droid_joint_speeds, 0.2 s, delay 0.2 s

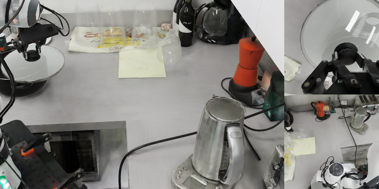R joints 4 16 43 -138 -11 162 -31, 344 432 186, 4 24 -97, -100 8 -2, 46. Camera -119 -788 911, 51 62 -60, 77 -64 0

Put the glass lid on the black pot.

[0.29, 0.11, -0.11, 0.14, -0.21, 0.01, 0.15, 0.94]
